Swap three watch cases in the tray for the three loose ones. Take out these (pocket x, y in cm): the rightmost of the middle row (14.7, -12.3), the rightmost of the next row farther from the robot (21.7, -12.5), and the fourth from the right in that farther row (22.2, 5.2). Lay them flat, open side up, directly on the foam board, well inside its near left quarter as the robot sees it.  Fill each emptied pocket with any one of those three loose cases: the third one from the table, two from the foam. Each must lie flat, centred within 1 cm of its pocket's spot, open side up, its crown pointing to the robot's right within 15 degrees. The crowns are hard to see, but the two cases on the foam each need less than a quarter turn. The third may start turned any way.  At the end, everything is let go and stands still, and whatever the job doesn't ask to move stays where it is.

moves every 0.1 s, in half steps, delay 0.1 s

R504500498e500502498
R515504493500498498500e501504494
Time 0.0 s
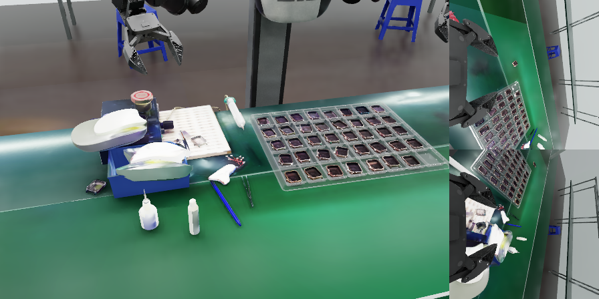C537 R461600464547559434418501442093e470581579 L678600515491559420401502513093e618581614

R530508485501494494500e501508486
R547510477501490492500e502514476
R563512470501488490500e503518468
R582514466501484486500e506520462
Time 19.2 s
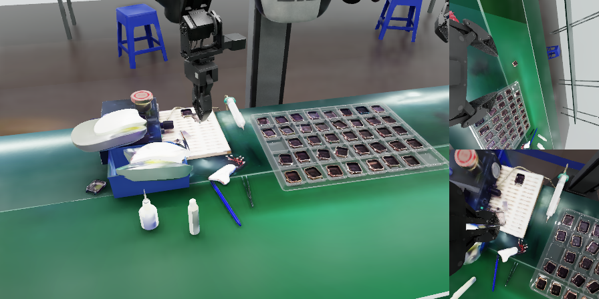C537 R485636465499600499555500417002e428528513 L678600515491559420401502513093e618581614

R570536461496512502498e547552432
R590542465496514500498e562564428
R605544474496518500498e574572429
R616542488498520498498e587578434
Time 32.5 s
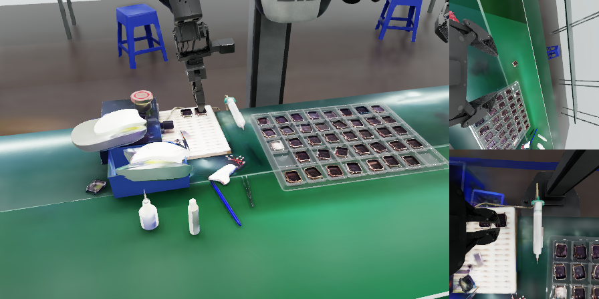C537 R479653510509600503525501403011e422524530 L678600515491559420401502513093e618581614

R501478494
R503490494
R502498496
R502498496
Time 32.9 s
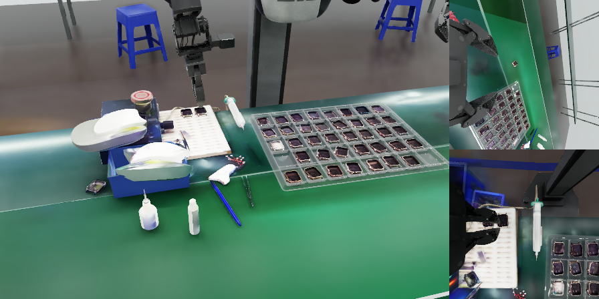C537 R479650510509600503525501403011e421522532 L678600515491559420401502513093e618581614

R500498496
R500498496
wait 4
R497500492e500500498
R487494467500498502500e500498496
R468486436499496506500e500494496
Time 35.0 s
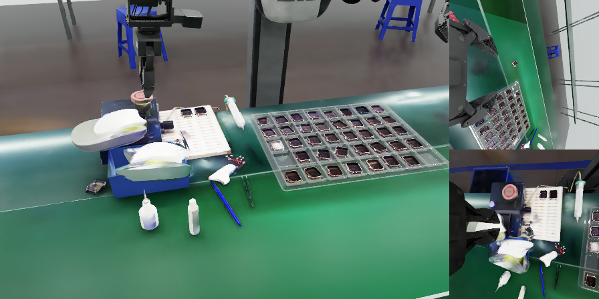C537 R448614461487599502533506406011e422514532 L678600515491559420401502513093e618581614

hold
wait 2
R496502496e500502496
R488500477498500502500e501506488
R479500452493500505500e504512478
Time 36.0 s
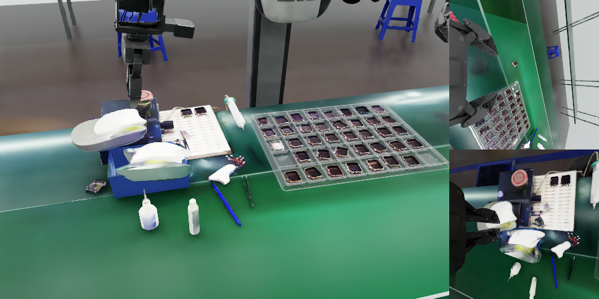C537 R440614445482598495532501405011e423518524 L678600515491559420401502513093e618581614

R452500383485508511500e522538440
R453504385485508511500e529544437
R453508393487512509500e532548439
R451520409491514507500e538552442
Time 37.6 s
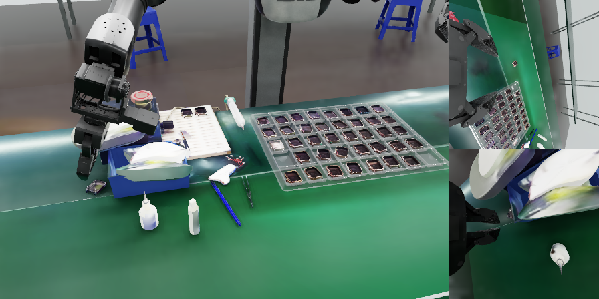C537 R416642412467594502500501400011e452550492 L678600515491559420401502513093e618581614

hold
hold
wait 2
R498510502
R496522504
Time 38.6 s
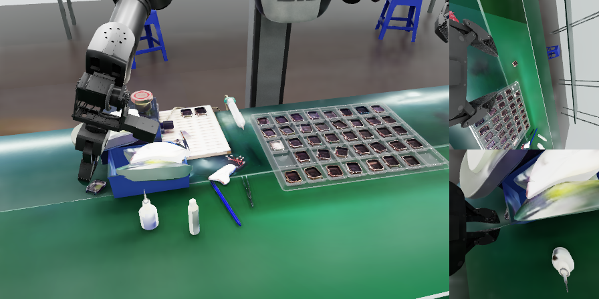C537 R414648413467594502498501400011e454552491 L678600515491559420401502513093e618581614

R497518508
R499516508
R499516510
R499514508
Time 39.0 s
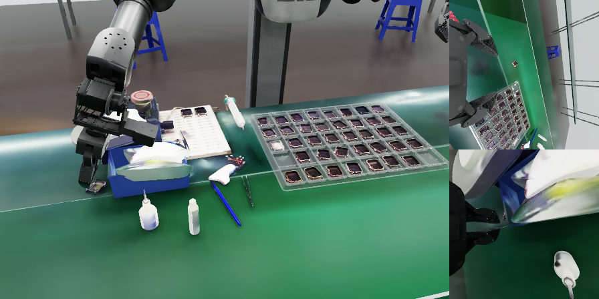C537 R414651415467594502498501400011e455553491 L678600515491559420401502513093e618581614

R499512506
R499512508e493506509
R501510508e491506511
R501508506
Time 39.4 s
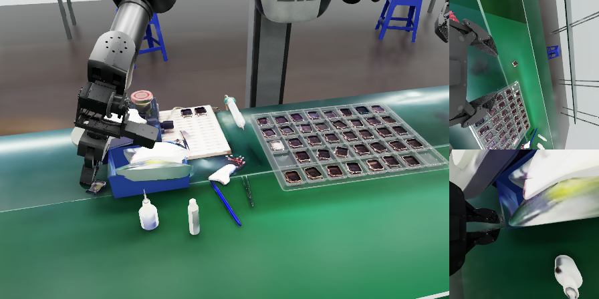C537 R414654416467594502498501400011e455554491 L678600515491559420401502513093e618581614

R500506504
R498506504
R498506504
R500508504
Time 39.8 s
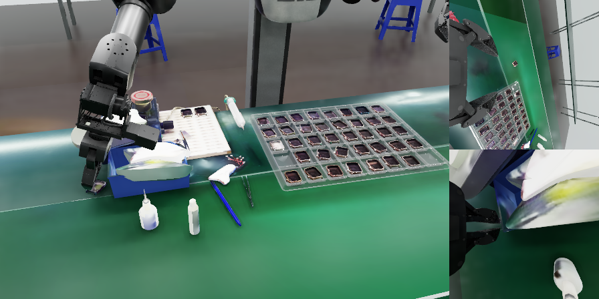C537 R414655417467594502498501400011e455555492 L678600515491559420401502513093e618581614

R500508504
R500508504
R499508506e493504507
R499508506e493504509
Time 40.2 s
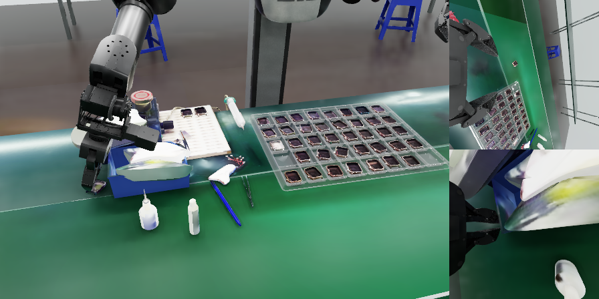C537 R413656418467594502498501400011e455555492 L678600515491559420401502513093e618581614

R500508504
R500506504
R502504502e493502507
R500502500
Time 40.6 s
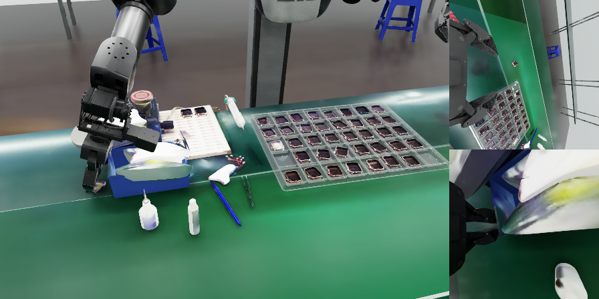C537 R413658419467594502498501400011e455556493 L678600515491559420401502513093e618581614

hold
Re493500505
Re493500507
Re493500507
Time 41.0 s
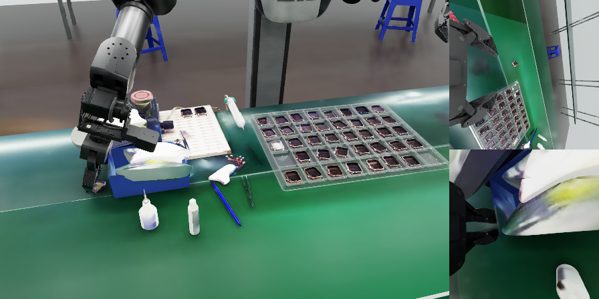C537 R413658419467594502498501400011e455556492 L678600515491559420401502513093e618581614

Re493502507
Re491502507
Re491502507
Re491502507
Re491500507
Re491500507
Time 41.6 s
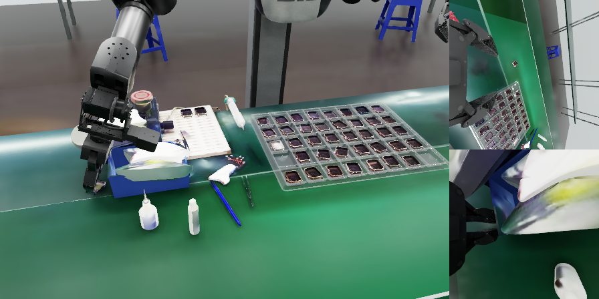C537 R414658419467594502498501400011e455556492 L678600515491559420401502513093e618581614

Re491502507
Re491500507
Re491502507
Re491502507
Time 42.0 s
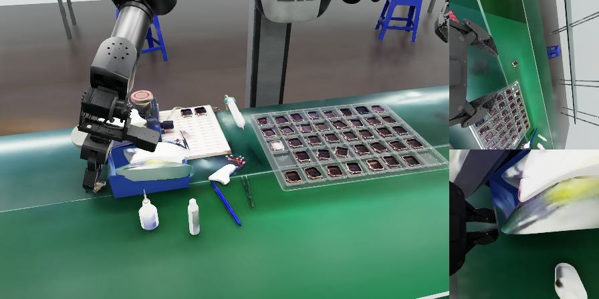C537 R413658419467594502498501400011e455556492 L678600515491559420401502513093e618581614

Re491502507
Re491502507
Re491502507
R502508504e495504506
R501516506e502506504
R502518504
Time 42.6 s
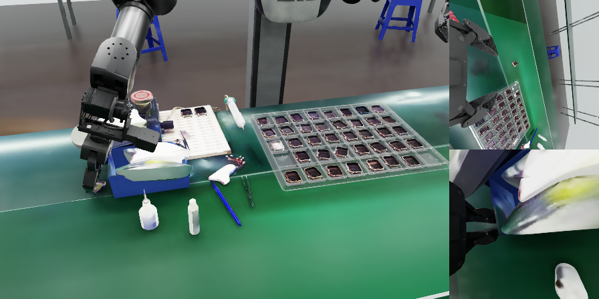C537 R413658419467594502498501400011e456556492 L678600515491559420401502513093e618581614

R502514502
R502504496498500500489e502502500
R500500498498500500489
R500500498498500500493
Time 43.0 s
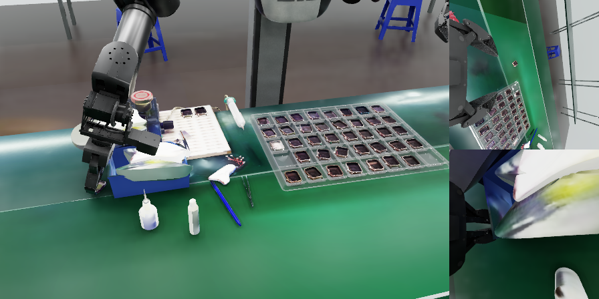C537 R414661419467594502498501400005e457557492 L678600515491559420401502513093e618581614

hold
hold
hold
R502490496
R501478492
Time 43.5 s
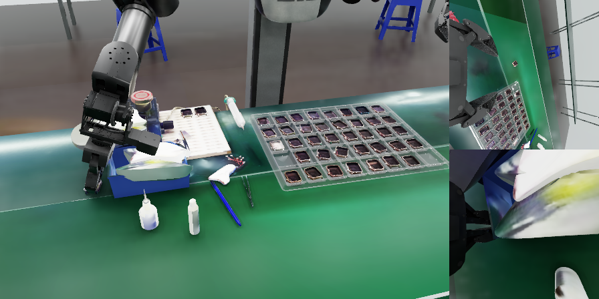C537 R414660419467594501498500400003e456557492 L678600515491559420401502513093e618581614

R501472488
R502472484
R504472480
R502470482
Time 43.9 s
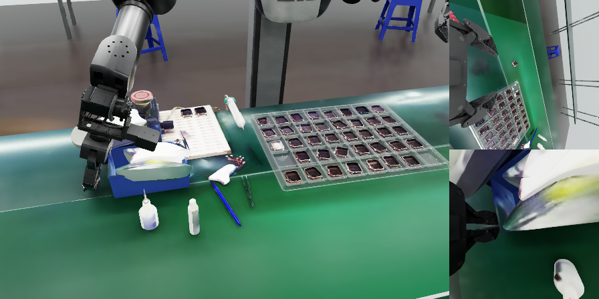C537 R414656417467594501498500400003e455555492 L678600515491559420401502513093e618581614

R502472484
R502470484
R502472484
R500470484
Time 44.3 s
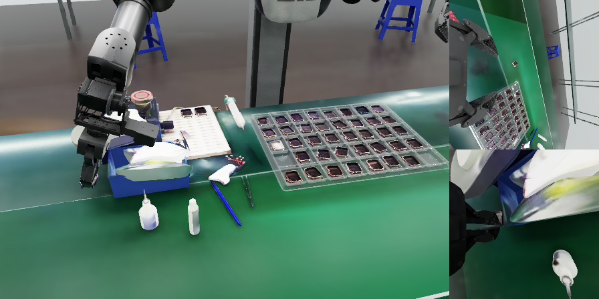C537 R414650414467594501498500400003e455553491 L678600515491559420401502513093e618581614

R502470484
R501470490
R501468494
R498468498
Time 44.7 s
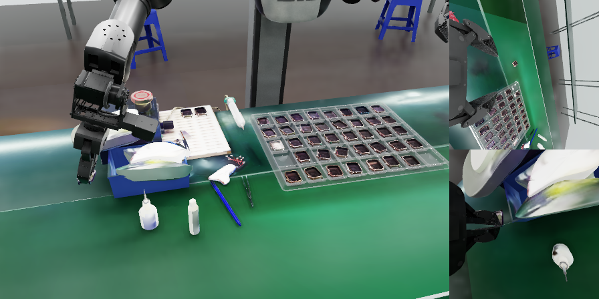C537 R415645412467594501498500400003e454551490 L678600515491559420401502513093e618581614

R500470500
R500470502
R500478500
R500492500
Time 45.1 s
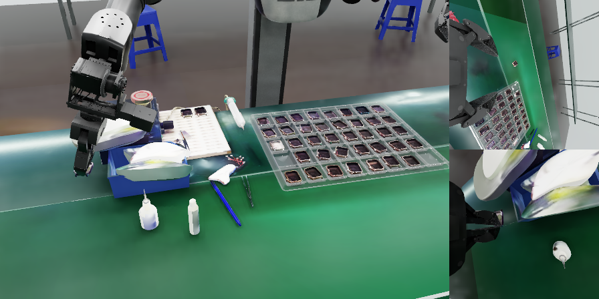C537 R414639411467594501498500400003e450549492 L678600515491559420401502513093e618581614

hold
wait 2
R509496495e502498498
R530488481498498500498e505496494
R564478460494496501498e507494489
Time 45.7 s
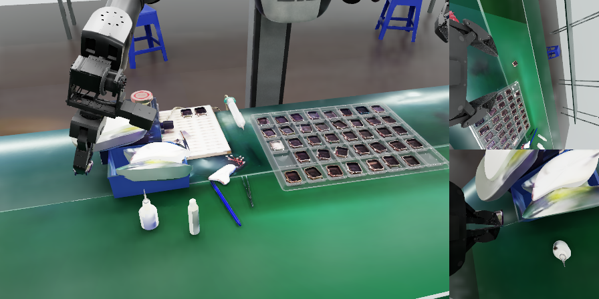C537 R415638411467594501498500400003e450548492 L678600515491559420401502513093e618581614

R598472450490494499498e512490485
R626468448490492499498e514486481
R639466458492492499498e516482478
R653466473494492497498e519478476
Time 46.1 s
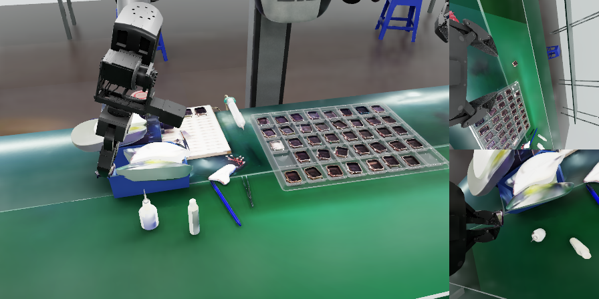C537 R435632402467594494499494400003e452546490 L678600515491559420401502513093e618581614

R653470497496492498498e516476478
R645478521498494498498e514476479
R631486541502494498498e514474479
R609490555506494501498e514474481
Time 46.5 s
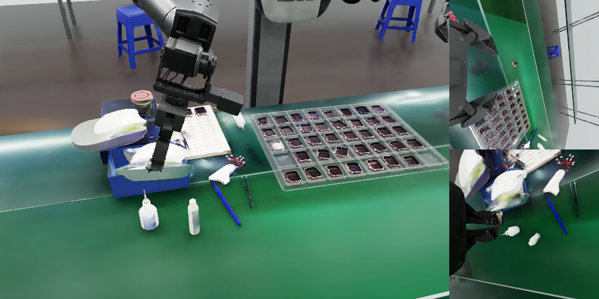C537 R464627404469595492501492400003e455542485 L678600515491559420401502513093e618581614

R584492563508496503498e512476483
R562496561508498503498e511480487
R541498550506498503498e507484491
R521498530504498502498e505490494
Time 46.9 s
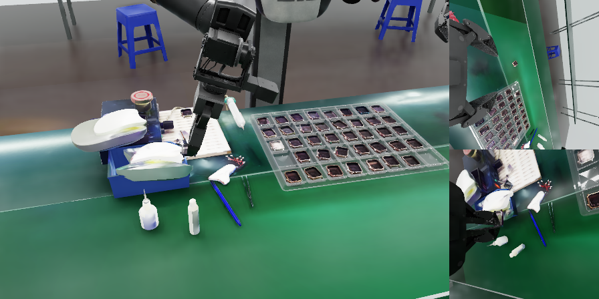C537 R479627416469595496502497400003e457538483 L678600515491559420401502513093e618581614

R509498511e504496496
R502498502
hold
hold
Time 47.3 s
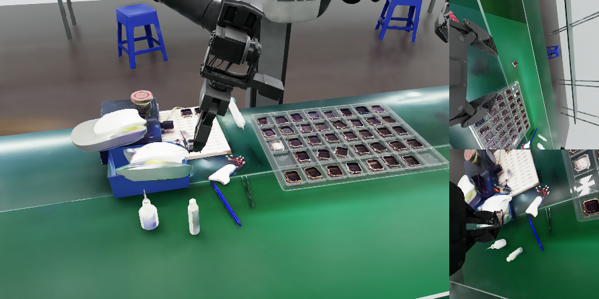C537 R481627419468595497503498400003e457537482 L678600515491559420401502513093e618581614

hold
R512506499e511502495
R550524505500498496498e530508485
R599546514503494492498e557516474
R636564526503492492498e584520466
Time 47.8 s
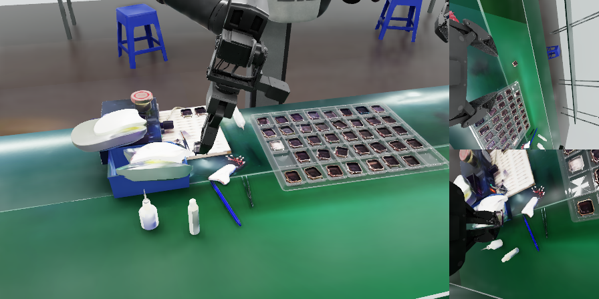C537 R488630419470595497503498400003e462538480 L678600515491559420401502513093e618581614

R655572542503490492498e604522466
R659572560504488496498e617522472
R652564570502488502498e625520478
R637554578499486506498e628518489
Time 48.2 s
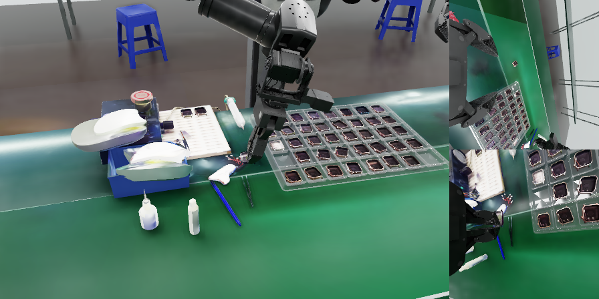C537 R518644429474597498509500400002e482542474 L678600515491559420401502513093e618581614

R611542578499486508498e617512500
R584530569497488510498e600508506
R559518552497490510498e577506510
R535508532497494506498e548504507
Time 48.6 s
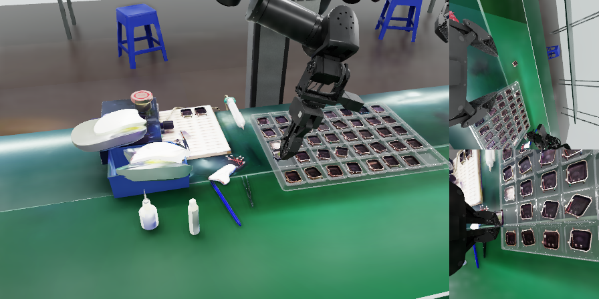C537 R539652444469595495517500402002e503545474 L678600515491559420401502513093e618581614

R511504509e518500504
hold
hold
hold
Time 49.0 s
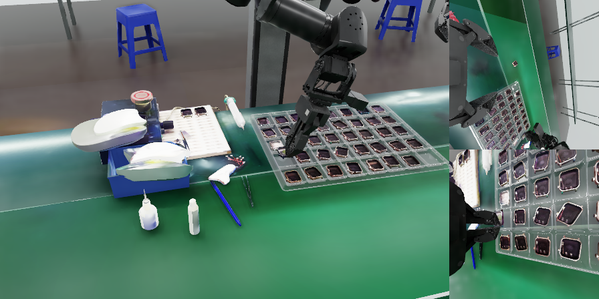C537 R542653447467594494519500402002e508545474 L678600515491559420401502513093e618581614

hold
R500512498
R498524498
R498520502
R498522504
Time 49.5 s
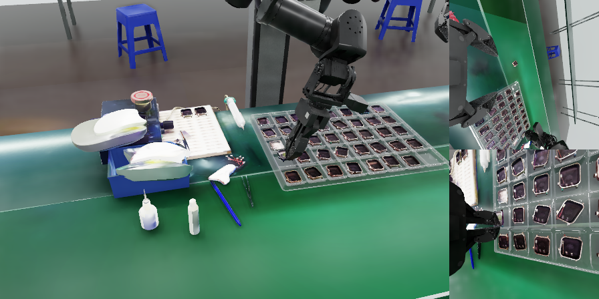C537 R542655446468594493519499402002e509547475 L678600515491559420401502513093e618581614

R502526502
R500522504
R498514504
R500512502
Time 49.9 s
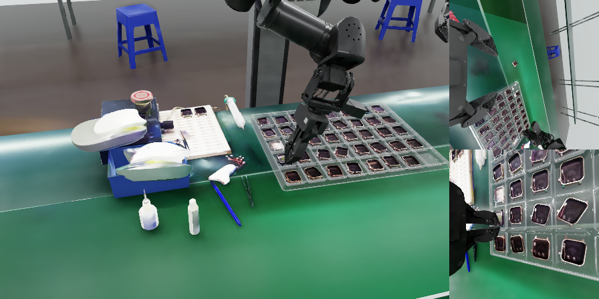C537 R542659447467594493519500402002e510549476 L678600515491559420401502513093e618581614

R500510502500498500514
R500506502500498500507
hold
R500502496
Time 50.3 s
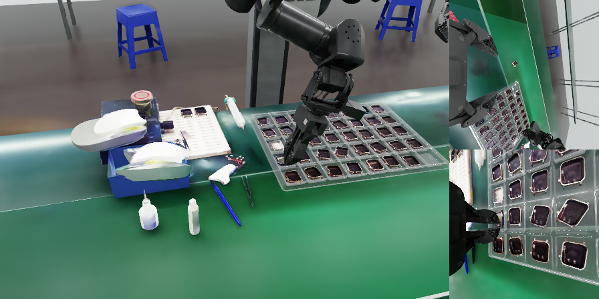C537 R542660448467594494519500402007e510549476 L678600515491559420401502513093e618581614

R500502496
R500502496
R500490496
R500480496
R500470496
R502468500
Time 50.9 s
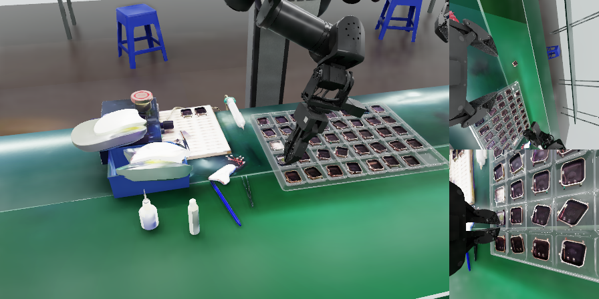C537 R542657447467594493520499402007e509548476 L678600515491559420401502513093e618581614

R502468502
R502468502
R500468502
R500468502
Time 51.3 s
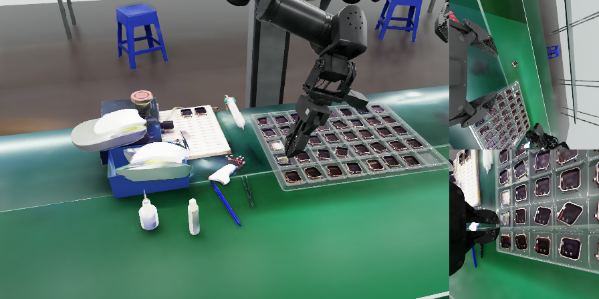C537 R542651447467594492520499402007e508544474 L678600515491559420401502513093e618581614

R500474502
R502472502
R500470502
R502468502
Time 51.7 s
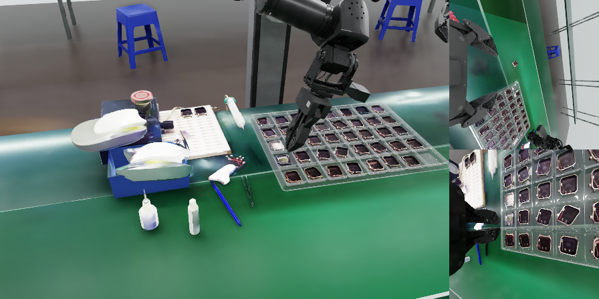C537 R542646447467594493520499402007e507541473 L678600515491559420401502513093e618581614

R500468502
R502468502e501468492
R500468500e503466492
R500470496
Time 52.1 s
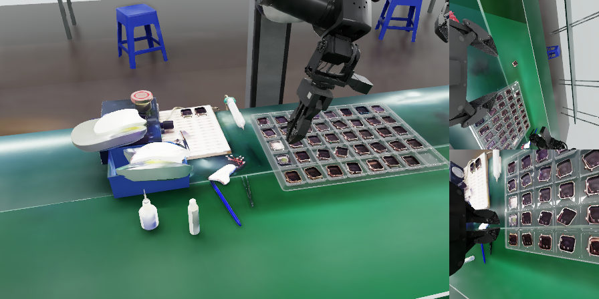C537 R542640447468594493519500402007e506536471 L678600515491559420401502513093e618581614

R500484500
R498496502
R500500504
R500500504
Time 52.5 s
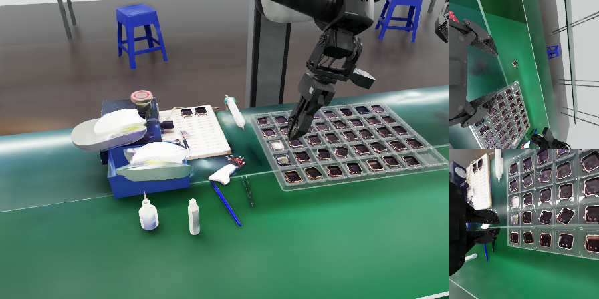C537 R542637446468594493520499402007e506534471 L678600515491559420401502513093e618581614

R500500504
R498500504
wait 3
R504502502e500500500
R511510507503502494500e500506502
R525522513503502488500e498512502
R537532516504502484500e496518504
R550538523504504480500e495524506
